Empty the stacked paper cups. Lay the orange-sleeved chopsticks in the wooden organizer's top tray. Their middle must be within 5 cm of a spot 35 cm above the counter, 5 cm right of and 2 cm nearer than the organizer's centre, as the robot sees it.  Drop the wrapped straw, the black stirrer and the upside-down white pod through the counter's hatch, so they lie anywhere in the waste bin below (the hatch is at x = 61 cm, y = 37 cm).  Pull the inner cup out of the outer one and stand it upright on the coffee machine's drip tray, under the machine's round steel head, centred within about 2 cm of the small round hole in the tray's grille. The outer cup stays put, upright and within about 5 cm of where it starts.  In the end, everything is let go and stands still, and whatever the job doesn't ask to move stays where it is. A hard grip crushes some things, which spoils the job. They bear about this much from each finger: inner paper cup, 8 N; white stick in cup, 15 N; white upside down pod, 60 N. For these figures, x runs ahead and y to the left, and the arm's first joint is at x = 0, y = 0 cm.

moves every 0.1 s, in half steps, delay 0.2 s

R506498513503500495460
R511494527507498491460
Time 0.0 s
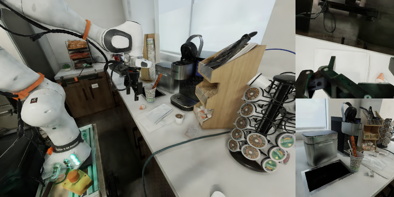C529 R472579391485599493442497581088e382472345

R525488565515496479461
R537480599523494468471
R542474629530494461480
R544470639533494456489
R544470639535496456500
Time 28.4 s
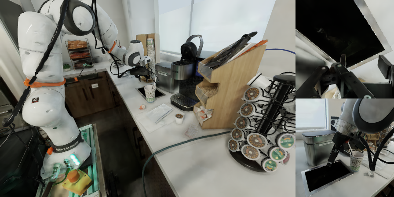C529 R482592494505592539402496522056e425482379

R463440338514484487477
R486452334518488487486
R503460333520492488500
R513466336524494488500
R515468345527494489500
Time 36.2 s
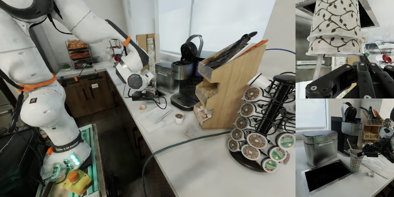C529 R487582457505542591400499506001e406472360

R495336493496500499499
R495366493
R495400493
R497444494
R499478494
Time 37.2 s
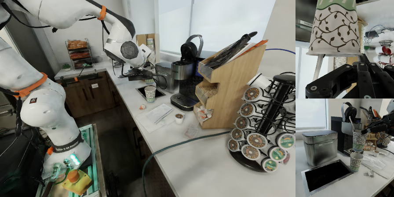C529 R486553456506543590400501506001e387471351

hold
R504498499
R504498499
R504498499
R504498499
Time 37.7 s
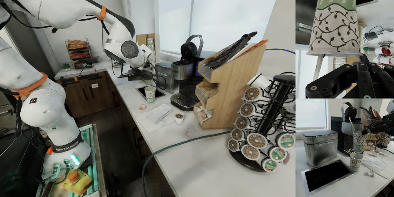C529 R486553455506544590400500506001e387471351

R504498501
hold
hold
hold
hold
hold
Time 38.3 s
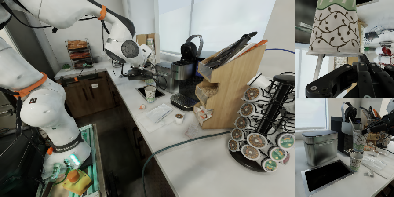C529 R486553455506544590400500507001e388471351

hold
hold
hold
hold
hold
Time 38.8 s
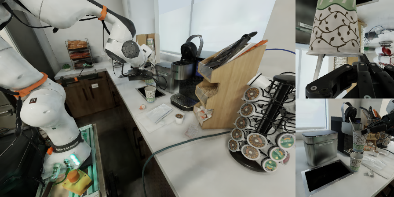C529 R486553456506544590400500506001e388471351

hold
R498498512500502502499
R494498527501504508499
R489496565501510520499
R485496602501516530499
R486500632503526542499
R490506648503532552499
R500520648505542564499
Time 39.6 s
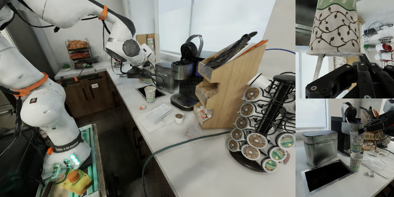C529 R484552463504543590401490509001e390471353

R514530642504548572499
R522542634505554580499
R528548629506558584499
R530552621507558588499
R529556615507558588499
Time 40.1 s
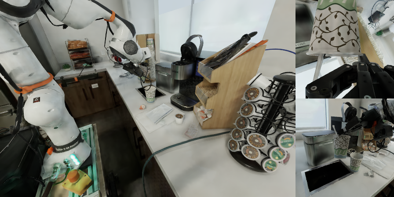C529 R484555489508543590421447532001e403472364

R529560601507558590499
R527562589507558590499
R526566571507556588499
R526570557507554588499
R525570542507552588499
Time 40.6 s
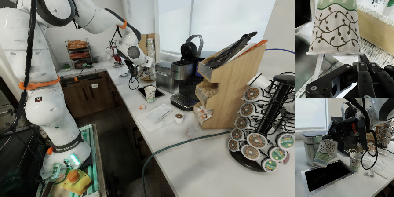C529 R489564505512544589474415546001e417477375

R522572533509552588499
R520568523508550586499
R519566517508550584499
R518560511508548582499
R517556507510548582499
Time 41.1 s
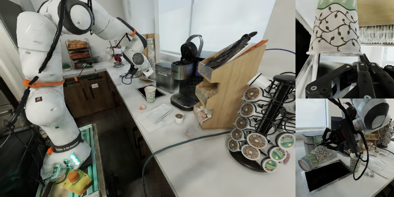C529 R494574510513545588527413541001e426483382

R515554504509548580499
R512552502509546580499
R508546501508542572499
R506542501507538566499
R500532502505530552499
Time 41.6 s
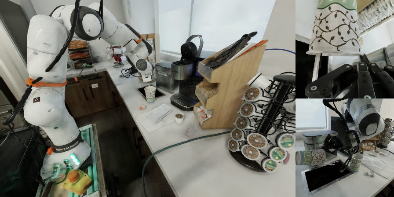C529 R500584510514546588576438520001e433487384

R497526505503524540499
R491518506500516526499
R487514504499512516499
R485510505498510511499
R484510503497508509499
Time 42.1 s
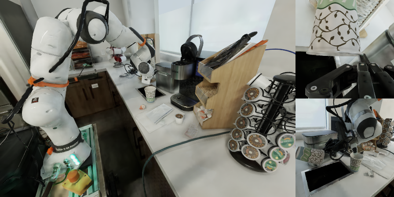C529 R502587510514546588589455510001e437490385

R484510503497508509499
R484510503497506507499
R484510503497506507499
R490508500
R496504499
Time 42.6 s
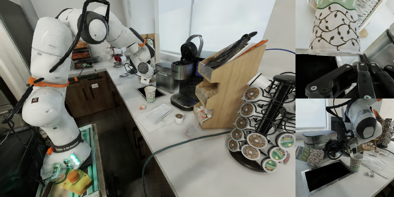C529 R501587510515546588590457507001e437490385

hold
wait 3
R498488498498494488499
R496476499496488478499
R489444498492472451499
R483412495485460425499
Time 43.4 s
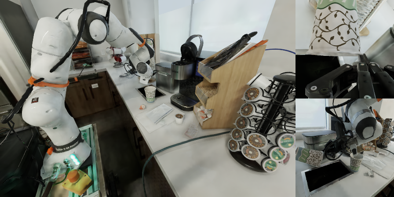C529 R500588510515547587590457507001e436489385

R474394488482448404499
R464390478480442390499
R456400465478438382499
R449416452478436378499
R449430438477436376499
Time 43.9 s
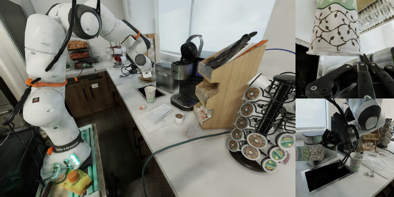C529 R499571512516545588551420532001e429484382

R446438430477434376499
R446446420475434376499
R442450410475432376499
R442460396475432374499
R440466384473434375499
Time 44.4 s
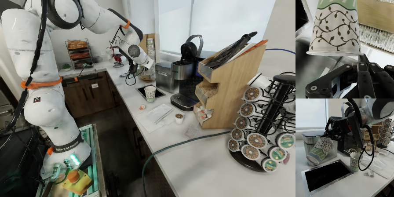C529 R494559503519544588470418548001e416477374

R446476369474438381499
R453480362475442387499
R471484353478452402499
R487486348480460414499
R508488342485472436499
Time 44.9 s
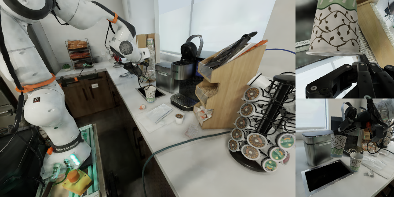C529 R489554484522545587413468538001e401472364

R522490342490482451499
R538494341494492466499
R551496341496500478499
R558504348500506486499
R561508356500508490499
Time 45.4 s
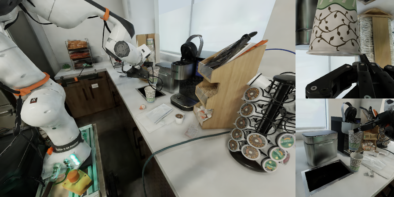C529 R497553460530544585407495535001e391471356

R562524372503512491499
R564538384503514491499
R564556400505518491499
R571568413507522491499
R557588442514516486499
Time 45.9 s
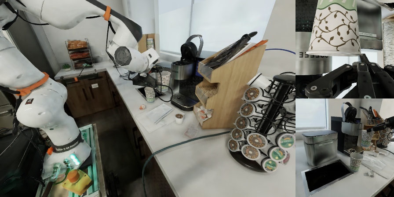C529 R512556434543542580412498548001e391471353

R545602464517510483499
R538594498517502481499
R536582520513498484499
R544552547508496487499
R554526566504496487499
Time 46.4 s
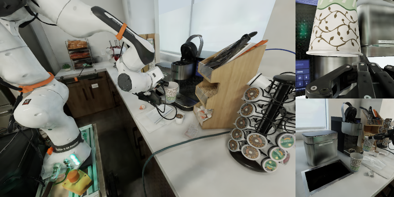C529 R522572425554533578418497558001e404471356

R559508573500496490499
R556502580500496490499
R550504571499496492499
R547508563497498492499
R543510554495498493499
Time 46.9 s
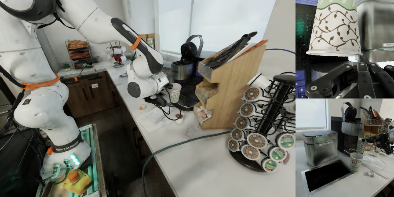C529 R530577436554527580418496557001e418474361

R541508550495498493499
R533510541495498493499
R528510536495498493499
R520510525495498493499
R515508518495498493499
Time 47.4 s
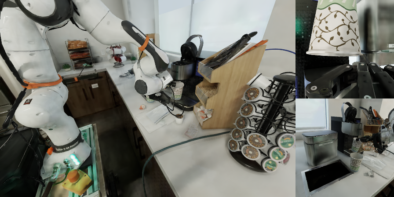C529 R535578444554527580418496557001e425477364

R510504511495498493499
R507504505493498493499
R503504504493498493499
R503504504493498493499
R501504504495498495499
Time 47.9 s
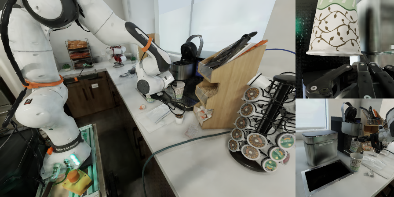C529 R537579446554527580418497557001e427478365

R503502504
hold
hold
hold
hold
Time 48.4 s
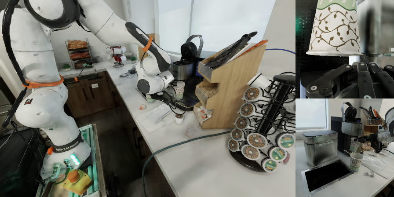C529 R538579447554528580417500556001e427478365

hold
R500500498500502500521
R500500498500502500521
R498500500500500500518
R498498500500500500509
hold
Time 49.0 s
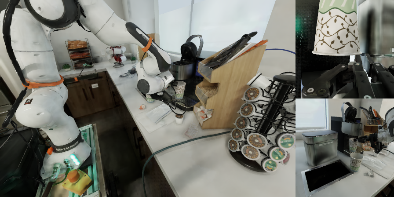C529 R538580447554528579417500556021e428478366

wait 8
R495496493
R492492487
R479484469
R464476453
R444468430
R427460413
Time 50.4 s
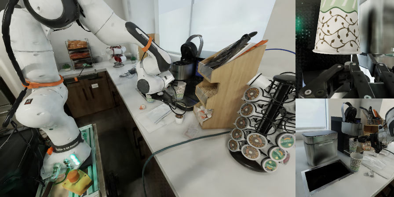C529 R538579445555528579418501557022e426478365

R415446403501494504540
R408434398501494506540
R412428409490490512540
R418428420481486519540
R429436437473484523540
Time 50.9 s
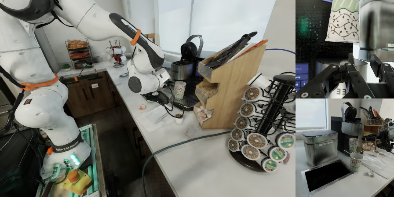C529 R529571429555532578418502557043e411473359

R438444447469486523536
R451464460475490520528
R460482468481494517519
R468502477488496514510
R475514484494498511500
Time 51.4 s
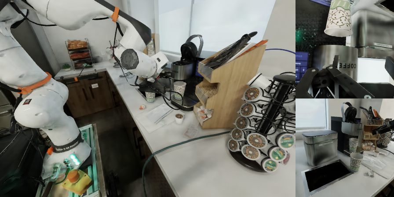C529 R521559421544549575413503550087e395471353

R480518487495500509500
R482518489497500507500
R484514490497498507500
R484512490497498507500
R487508492
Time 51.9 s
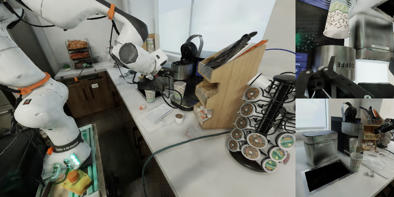C529 R520560420543551574413502549088e393471353

R488504498
R490500502
R492498503
R496498503
hold
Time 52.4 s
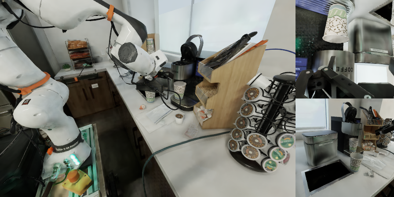C529 R518561418542554573413500549088e392471353

hold
hold
hold
hold
hold
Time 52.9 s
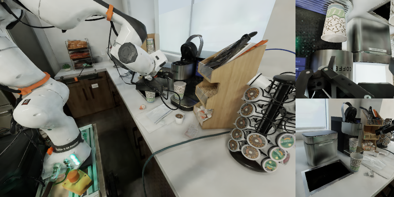C529 R518561418541553574413500549088e391471353

hold
hold
hold
hold
hold
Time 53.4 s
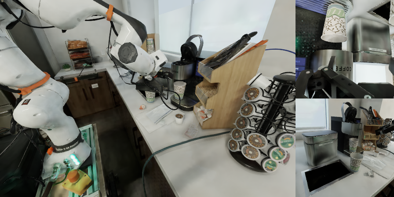C529 R518561418541553574413500549088e391471353

hold
hold
hold
hold
hold
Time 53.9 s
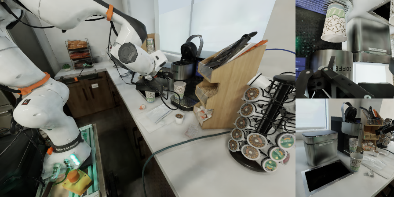C529 R518561418541553574413500549088e391471353

done
